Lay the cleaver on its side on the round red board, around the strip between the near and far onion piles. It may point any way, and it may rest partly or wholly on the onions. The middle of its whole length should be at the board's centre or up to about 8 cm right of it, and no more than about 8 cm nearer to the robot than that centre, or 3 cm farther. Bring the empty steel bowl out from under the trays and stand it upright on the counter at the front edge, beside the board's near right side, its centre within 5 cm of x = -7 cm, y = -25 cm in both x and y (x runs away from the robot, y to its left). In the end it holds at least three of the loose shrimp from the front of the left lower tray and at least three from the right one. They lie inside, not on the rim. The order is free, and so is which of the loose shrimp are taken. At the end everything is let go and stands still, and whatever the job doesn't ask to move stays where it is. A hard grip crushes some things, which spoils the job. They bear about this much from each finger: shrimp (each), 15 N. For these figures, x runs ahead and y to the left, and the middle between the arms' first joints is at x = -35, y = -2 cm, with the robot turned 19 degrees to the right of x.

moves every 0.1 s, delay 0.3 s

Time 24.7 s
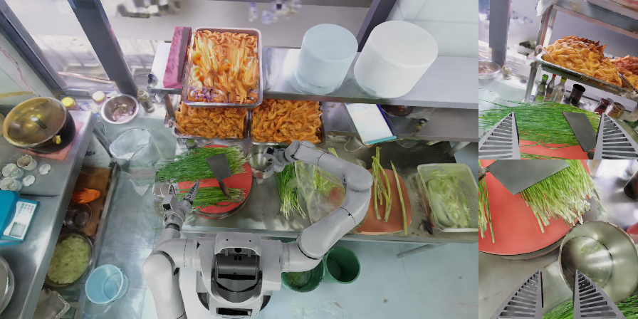C562 R540853421466592519533493594047e608740340 L440807378507538592595470504119e445763216

R497510502
R496507502
R496507503
R496508502
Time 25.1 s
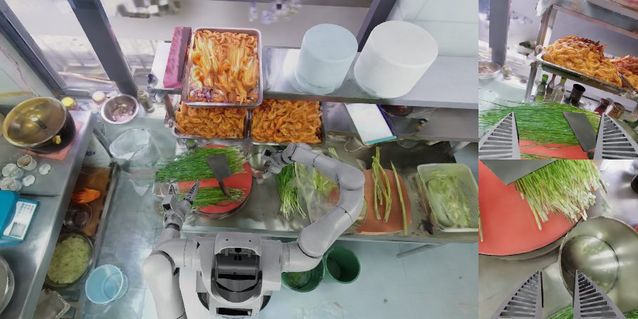C562 R538860422466592518533493594047e605745342 L440807378507538592595470504119e445763216

R497507502
R497506502
R497506502
R497506502
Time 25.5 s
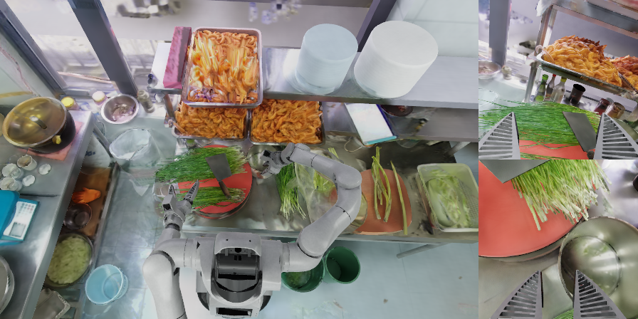C562 R537863423466592518533493594047e603746343 L440807378507538592595470504119e445763216

R497505502
R498502502
hold
hold
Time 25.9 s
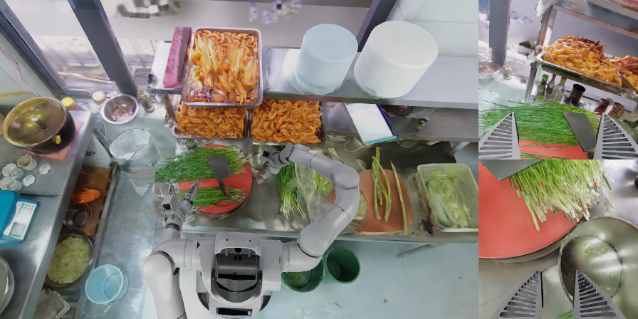C562 R537865423466592518533493594047e602747344 L440807378507538592595470504119e445763216

hold
R495508501
R491516501500499501500
R489522501
R490523502
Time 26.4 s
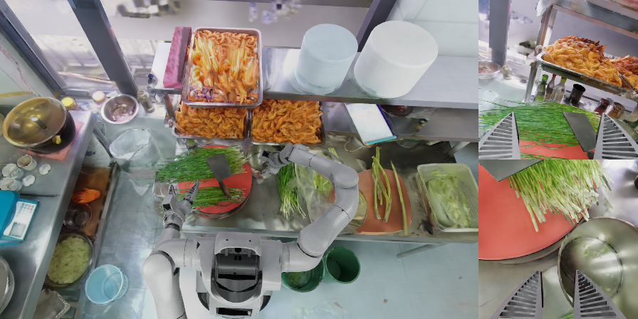C562 R536866424466592519533493594047e601748344 L440807378507538592595470504119e445763216

R491522501
R491520501
R494512501500500500460
R497504500500500500460
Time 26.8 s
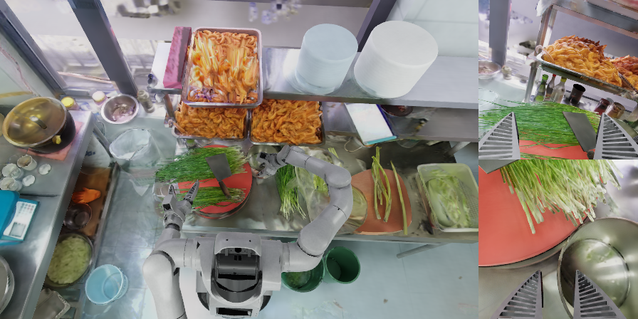C562 R533873425465592518532493594047e597753346 L440807378507538592595470504119e445763216

R500500500500501500471
R500500499500501500492
R500500499500500500492
R500500499500500501492
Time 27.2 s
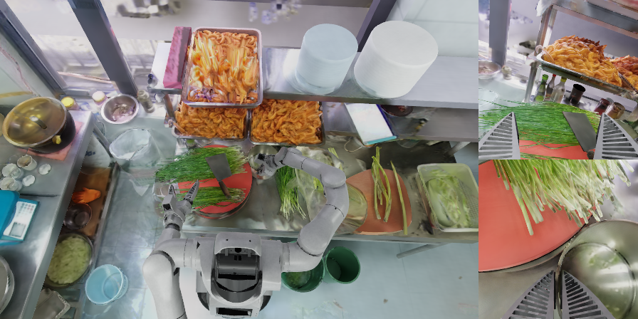C562 R531877426465592518532493595008e594756346 L440807378507538592595470504119e445763216

R502493498
R504485496
R506477497
R508473498
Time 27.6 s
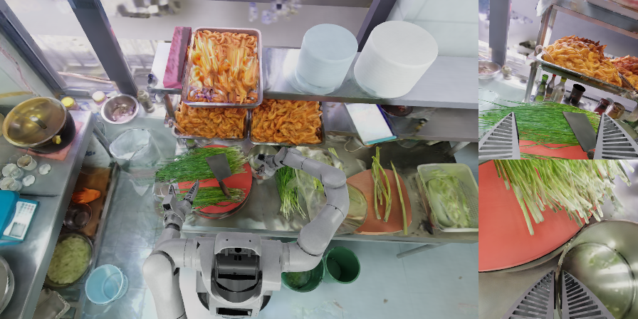C562 R531877425465592518532493595008e595755346 L440807378507538592595470504119e445763216

R506482500
R504492501e504500497
R502499500e501503498
R502501499
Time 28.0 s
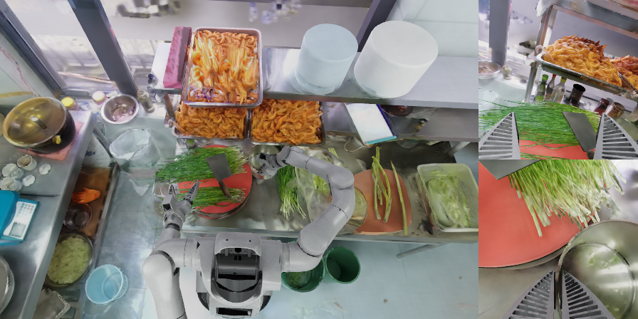C562 R532869423464592518532493595008e599751345 L440807378507538592595470504119e445763216

R502502497
R502502498
hold
hold
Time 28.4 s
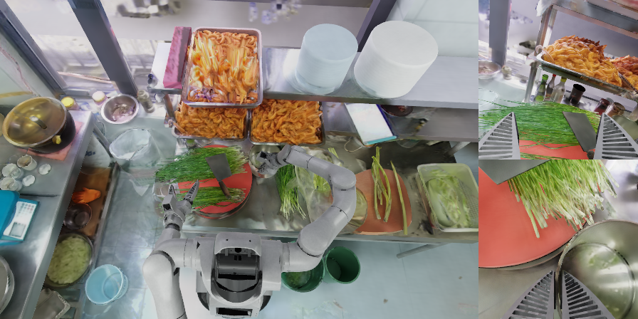C562 R533868424464591519532493594008e600751344 L440807378507538592595470504119e445763216

hold
R504492496
R507485492
R512470488500501499492
R515460484
R515456477
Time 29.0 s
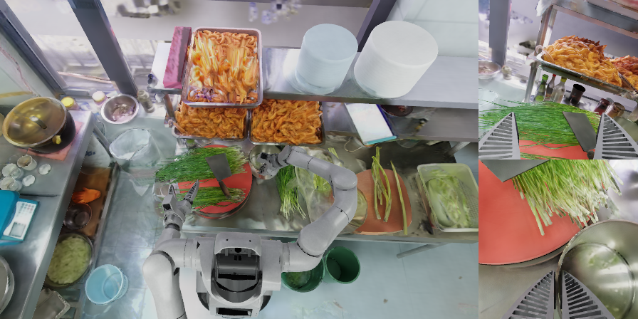C562 R533867422465592518532494595008e602750343 L440807378507538592595470504119e445763216

R515458473501502500492
R510467470500503500492e524490474
R505475470500503500492e519496475
R502483471
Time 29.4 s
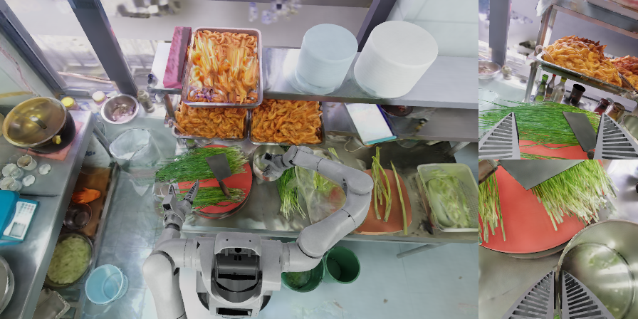C562 R538854413466592518532493594008e611742336 L440807378507538592595470504119e445763216

R500491468499502500492
R498491473501503500492
R496492473
R495494474501502501492
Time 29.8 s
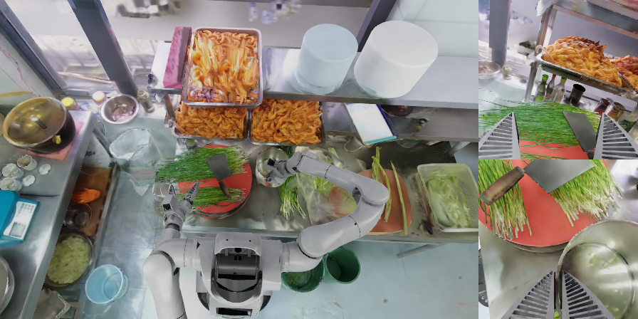C562 R540846400467592518535494594008e618740327 L440807378507538592595470504119e445763216

R493496471500503501492
R492498466500503500492
R493500468500503500492
R492501468
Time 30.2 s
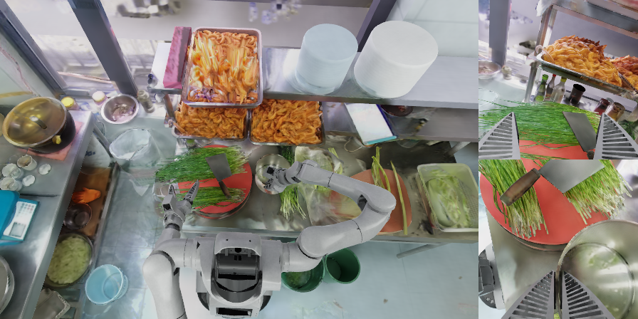C562 R538843389467592521538493592008e621740321 L440807378507538592595470504119e445763216

R490503466500503500492
R490504467
R490507466499502500492
R489509465499503500492
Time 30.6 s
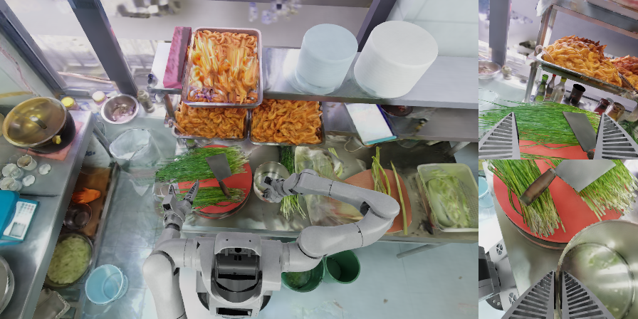C562 R534843377468592523542492591008e622741316 L440807378507538592595470504119e445763216

R489508467
R487511469499502501492
R486514468499503501492
R488513471
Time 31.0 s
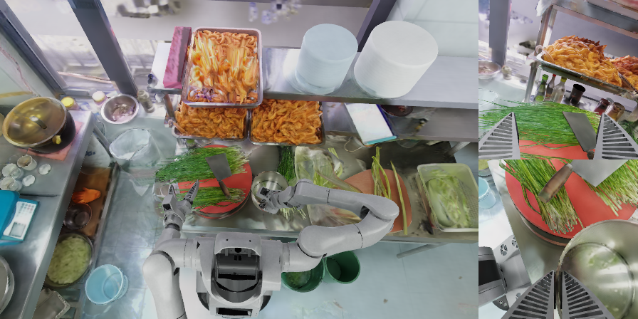C562 R531846365470592524545492589008e623743314 L440807378507538592595470504119e445763216

R489519477e497516496
R491528480499501501492
R493521484
R497522491
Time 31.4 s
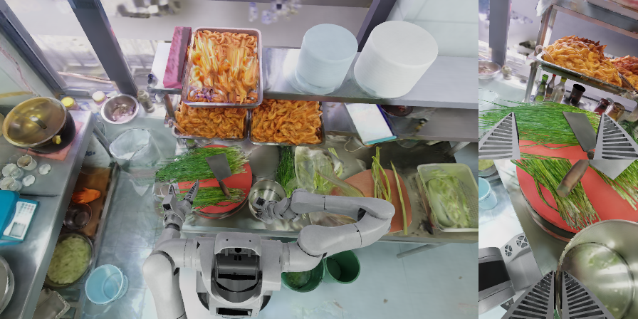C562 R527851356470592525548492587008e622747313 L440807378507538592595470504119e445763216

R498526499
R498521496
R498518495
R498519498
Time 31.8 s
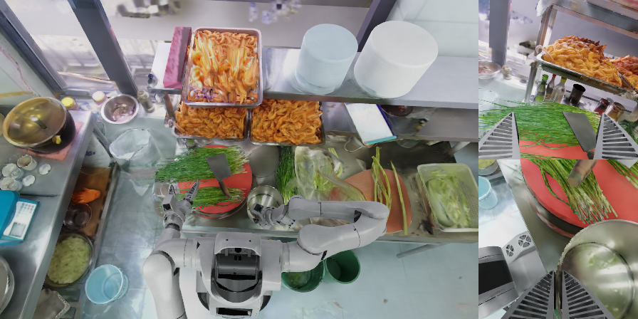C562 R525860352470592525549492587008e621752312 L440807378507538592595470504119e445763216

R499520498
R498514498
R498511498
R498510498
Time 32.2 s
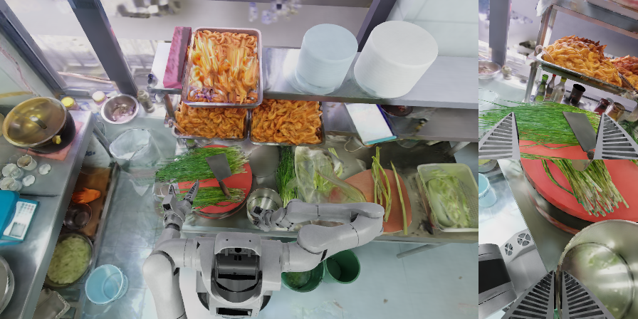C562 R525867351470592524549493587008e620755312 L440807378507538592595470504119e445763216

R498509498
R498508499
R498505499
R499505499
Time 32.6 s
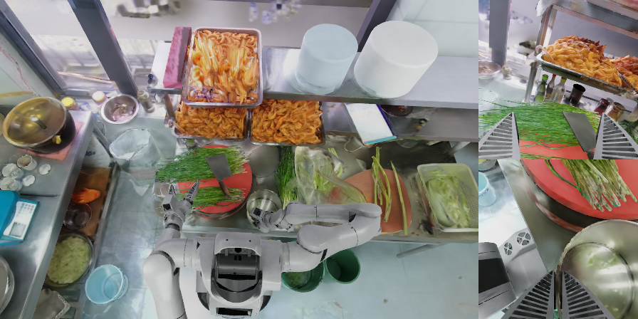C562 R525872351470592524549493587008e619757312 L440807378507538592595470504119e445763216

R499506499
R499507499
R498505499
R498502499500500500523
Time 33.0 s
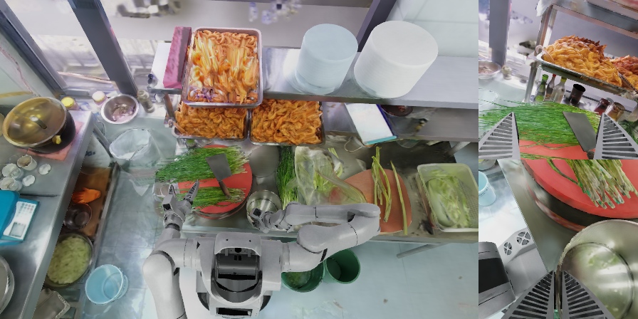C562 R525874351470592524549493587008e619758312 L440807378507538592595470504119e445763216

R498501499500500500523
R499501498500500500519
R499501497
R499501498
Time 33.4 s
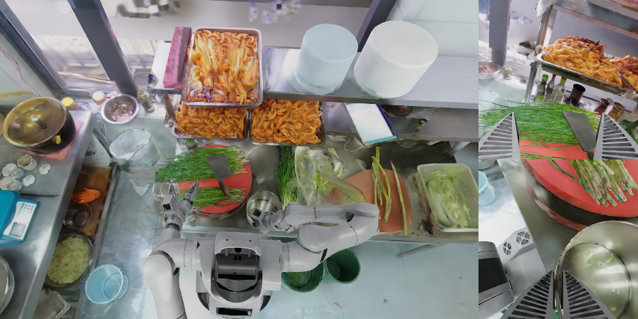C562 R525875351470592524549493587019e618758313 L440807378507538592595470504119e445763216

hold
hold
hold
hold
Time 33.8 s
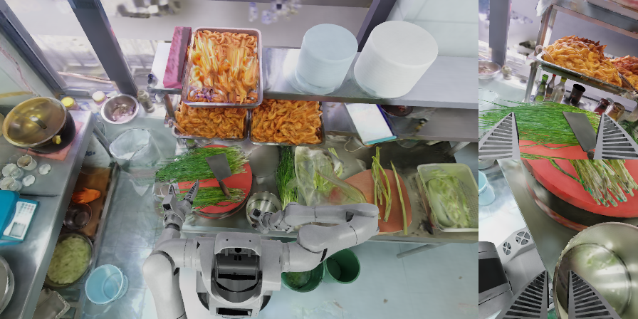C562 R524875351470592525548492587029e618758313 L440807378507538592595470504119e445763216

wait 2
R500490500
R500480500
R501461507
R502448513
R504443525503499501500
R506445533504499502500e509476496
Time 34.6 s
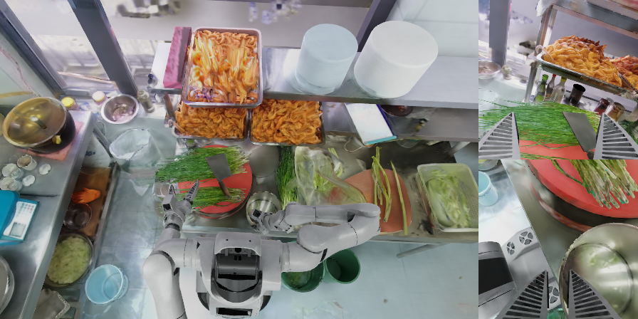C562 R524871349470593523549495587029e619756312 L440807378507538592595470504119e445763216

R508451543504499502500
R509458546503499502500
R509462553503499502500
R510464556504499503500
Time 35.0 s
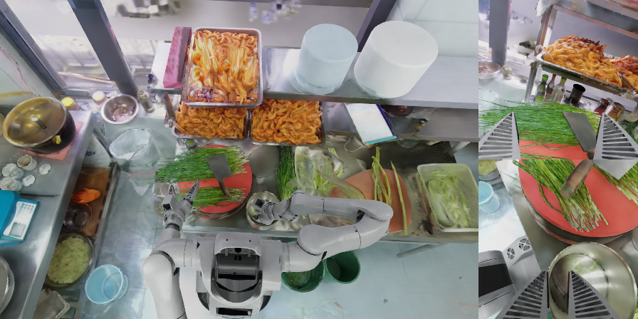C562 R525851357467591524548494588029e622748312 L440807378507538592595470504119e445763216

R511464558505499503500
R511464557504500502500
R509463557504500502500
R508463556504499503500e496495513
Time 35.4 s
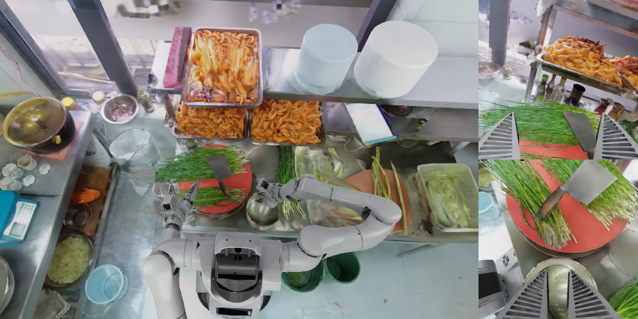C562 R528837374463589525546495589029e623742314 L440807378507538592595470504119e445763216

R508463555504499503500e495496513
R510471548502499502500
R508470550503498502500
R506465556505498503500
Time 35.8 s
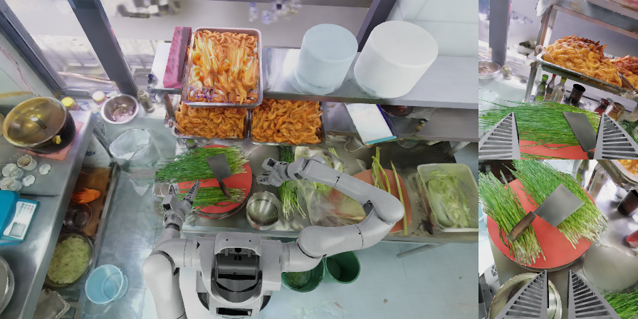C562 R532822396458586529546493589029e622738318 L440807378507538592595470504119e445763216

R504471550505497502500
R503477543505496500500
R502481538505496500500
R501486538505495499500e488503517
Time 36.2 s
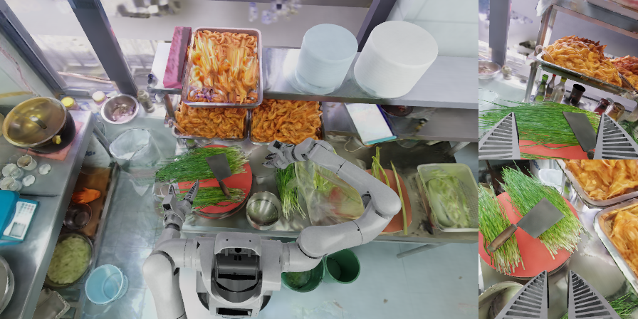C562 R535813414455584529544492590029e620736325 L440807378507538592595470504119e445763216

R501491539506493498500e486505519
R499497532505493498500
R499500528504493497500
R499502525504493497500
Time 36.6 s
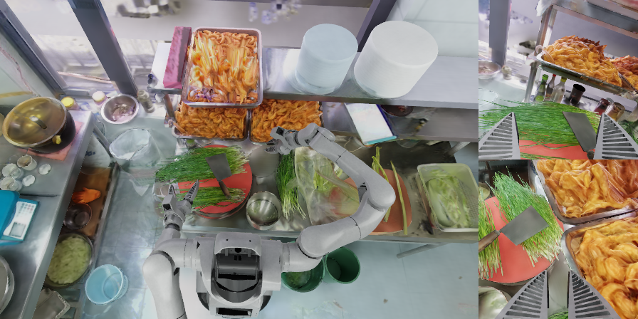C562 R537806429454583532538486591029e616735332 L440807378507538592595470504119e445763216

R498500523505493497500
R499500519504495498500
R500500515503496498500
R501500509502497499500
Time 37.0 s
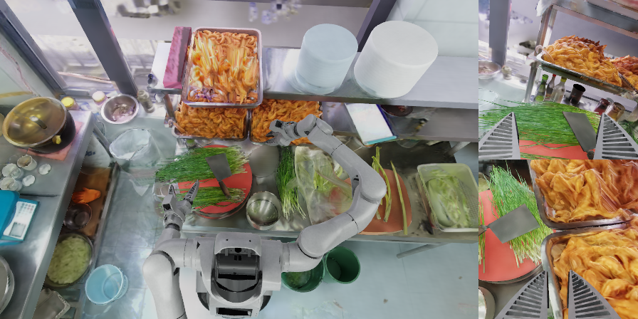C562 R537807440453582532528480594029e611737338 L440807378507538592595470504119e445763216

R501500507501498499500
R502500507501498498500
R501501507502498498500
R501500507502498499500
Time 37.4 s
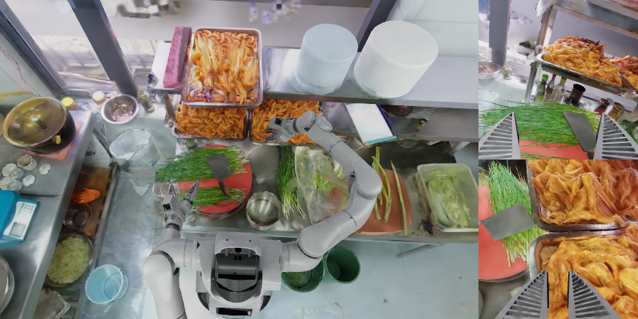C562 R537807445453582532524476594029e609737340 L440807378507538592595470504119e445763216

R502500508502498499500
R502501507
R501502506501498498500
R501502503
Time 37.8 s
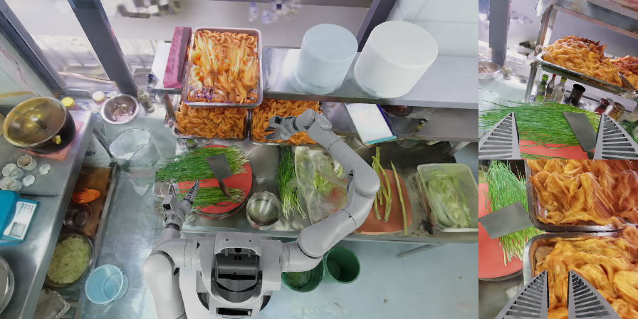C562 R537807448453582533521474594029e608737342 L440807378507538592595470504119e445763216

hold
R502500501
R502500501
R502500501
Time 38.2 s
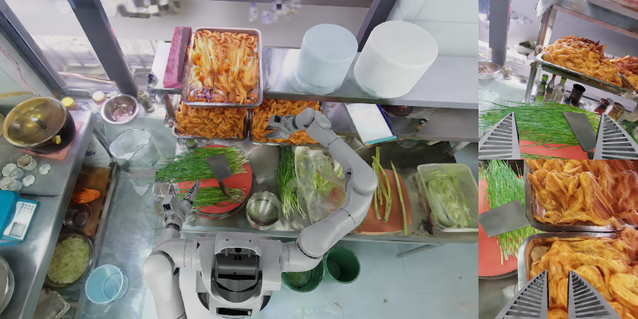C562 R537807449453582533519473594029e606737343 L440807378507538592595470504119e445763216

hold
hold
hold
R499500500500499500500
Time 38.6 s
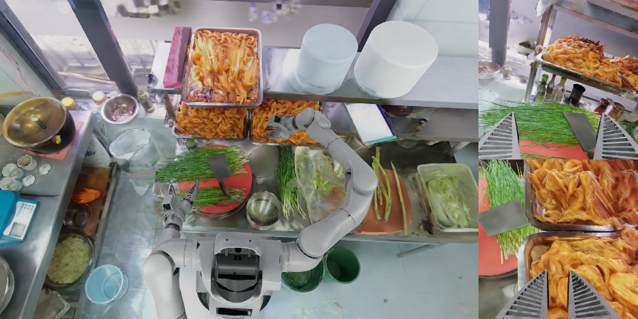C562 R537807449454582533519473595029e606737343 L440807378507538592595470504119e445763216

R496501499500497500500
R496501500
R496503500500498500500
R496504500500498500500
R496505499500498500500
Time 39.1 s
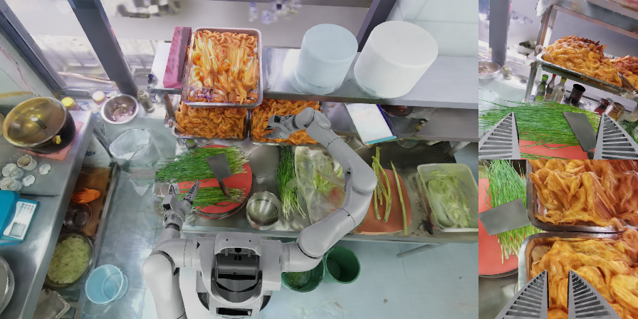C562 R537808449453582532517473595029e606737344 L440807378507538592595470504119e445763216

R497507499
R497508499
R498507500
R498507500
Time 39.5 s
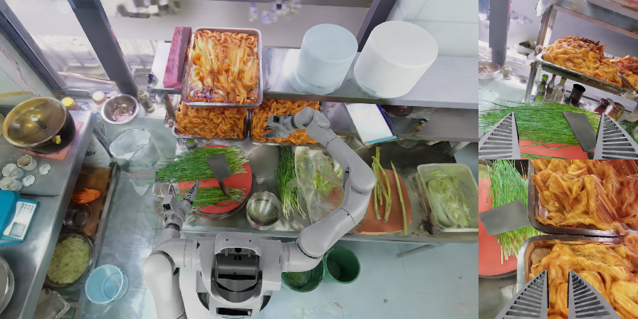C562 R535808450452582531514472595029e605738344 L440807378507538592595470504119e445763216

R498507501
R498507500
R498507500
R497507501
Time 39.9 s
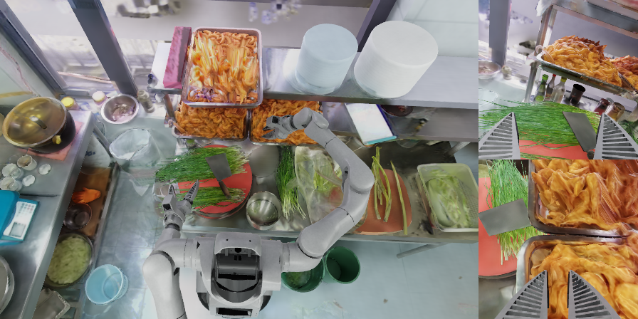C562 R534810450452582531514473595029e604739345 L440807378507538592595470504119e445763216

R498506501
R499505500
R500504499
R500503499
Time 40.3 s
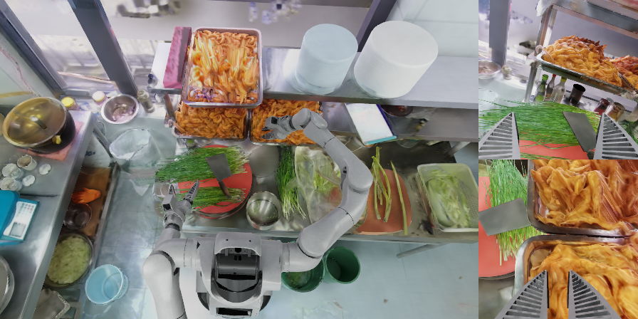C562 R533811451452582531514473595029e604739345 L440807378507538592595470504119e445763216

R500502499
R500502499
R500502499
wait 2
R500501500500499500495
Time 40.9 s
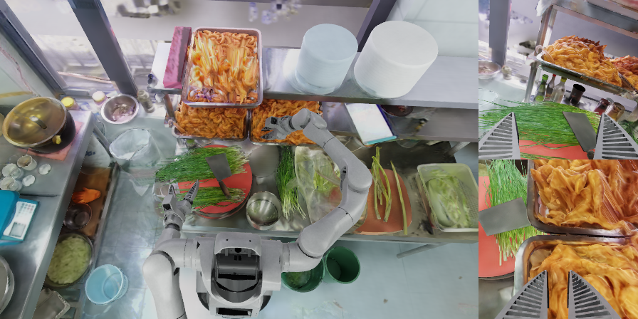C562 R533812451452582531514473595029e603740345 L440807378507538592595470504119e445763216

R500500500500499500495
R500500500500500500495
R500500500500500500495
R500500500500500500495
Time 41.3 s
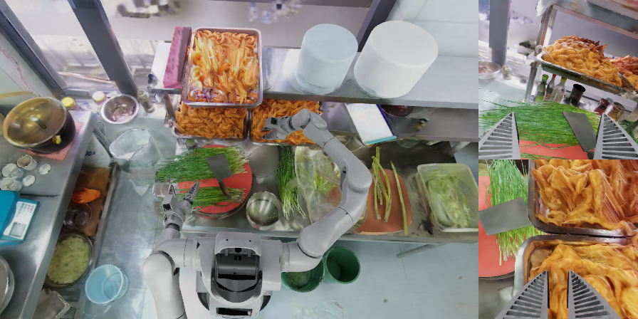C562 R533812451452582531514473595026e603740345 L440807378507538592595470504119e445763216

R500500500500500500495
hold
hold
hold
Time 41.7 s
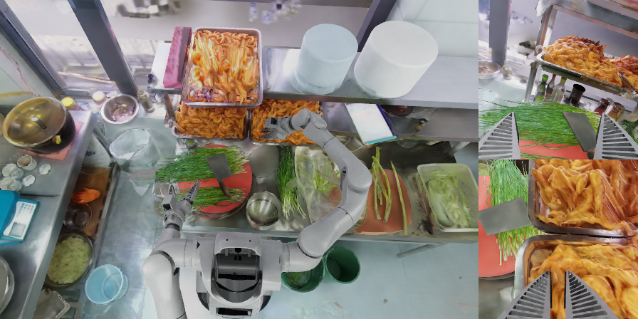C562 R533812450452582531513472595019e603740345 L440807378507538592595470504119e445763216

R501495500500500500495
R501489500500500500509
R502483500
R501477502
R503474502
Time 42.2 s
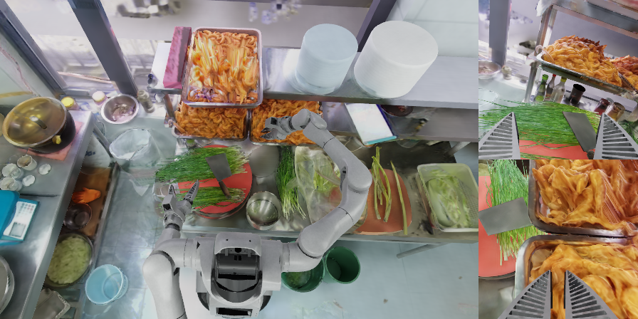C562 R533812450452582530513473595018e603739345 L440807378507538592595470504119e445763216

R504472502
R502480502
R499487503
R498492502
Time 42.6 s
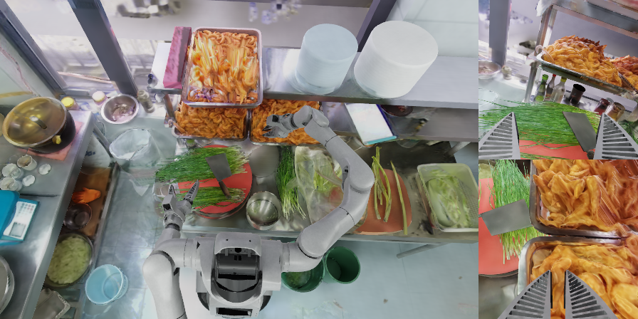C562 R535808450453583530513473595018e604737345 L440807378507538592595470504119e445763216

R498493502
R498493502
R498493502
R498495501
R499497501
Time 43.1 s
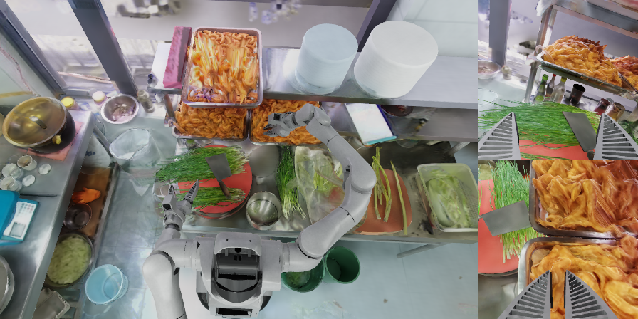C562 R536804450453583530513473595019e605736345 L440807378507538592595470504119e445763216

hold
hold
hold
hold
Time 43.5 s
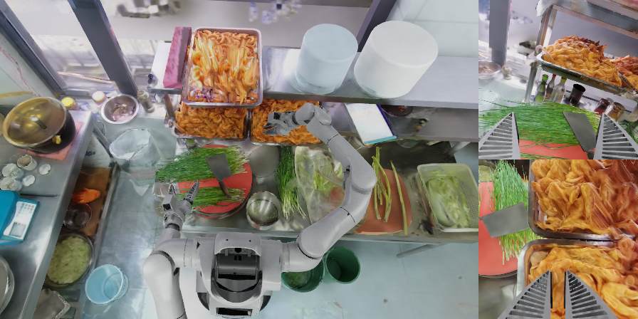C562 R535803450452582530513473595019e605735345 L440807378507538592595470504119e445763216

R500500490499502501500
R501500481497505501500
R503501471496508502500
R503500466495510503500
R505502465495509502500
R505506465495509502500
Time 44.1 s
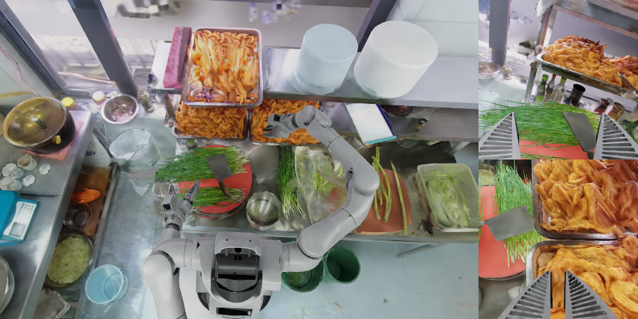C562 R535802445452582530518475595019e608735342 L440807378507538592595470504119e445763216

R504509464495509502500
R505513461494510501500
R504510475496506500500e508509487
R504513476497505500500e506511488
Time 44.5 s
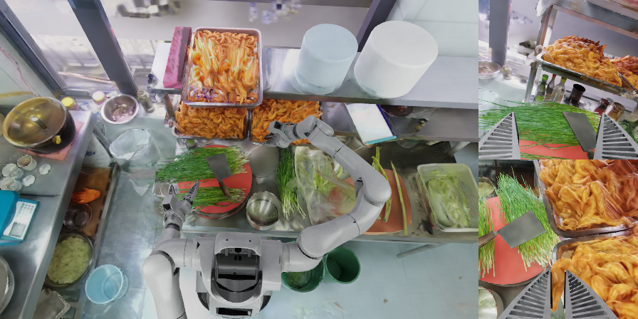C562 R534802432452582532531482593019e614735334 L440807378507538592595470504119e445763216

R503522467495507500500
R502525460494508500500
R503516476496505499500
R502519478497505499500
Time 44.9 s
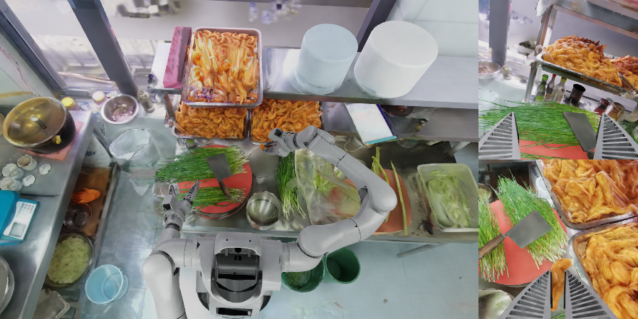C562 R535803423454582533539486591019e617737329 L440807378507538592595470504119e445763216

R500522474497506499500
R501528466496506499500
R502519478497504499500
R501520479497504498500
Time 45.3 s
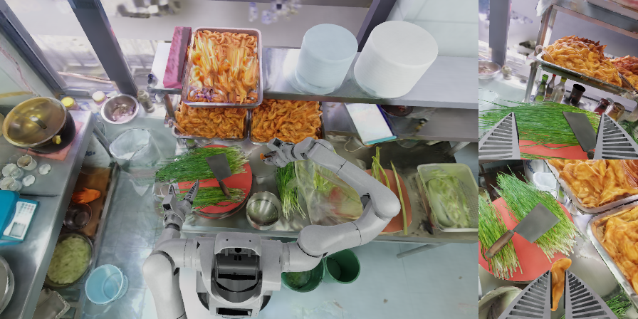C562 R534811411457584532549492587019e620739324 L440807378507538592595470504119e445763216

R499524476497505498500
R499530469497505498500
R501521478498503499500
R499522477497503499500
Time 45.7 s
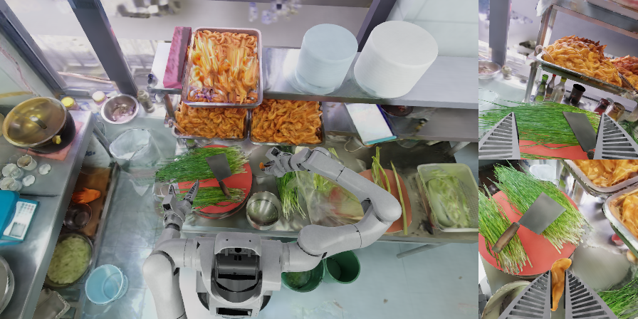C562 R534818402460586532555494583019e621741321 L440807378507538592595470504119e445763216

R498525474497505499500
R497531467496506498500
R498521477497504499500
R498520477497503499500
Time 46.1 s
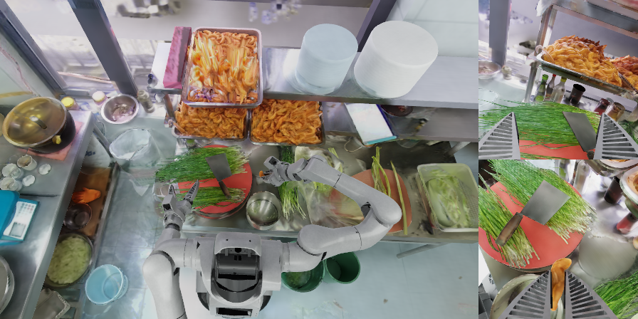C562 R534824395463587533559495581019e622743318 L440807378507538592595470504119e445763216

R498525473497504499500
R497530467496505499500
R497520477497504500500e499513493
R497521479497503500500e499515493
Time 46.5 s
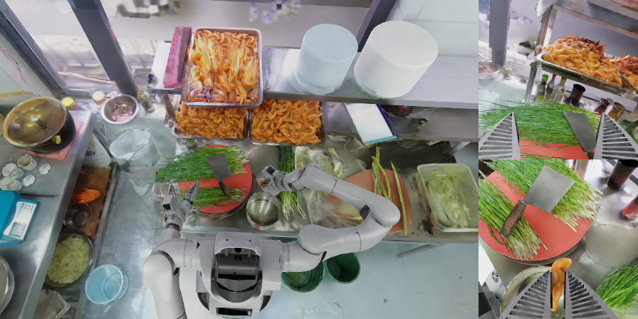C562 R533834385468589532565496576019e622746315 L440807378507538592595470504119e445763216

R499531473496504499500
R497535468496505499500
R496536473496504499500
R496537477497503500500
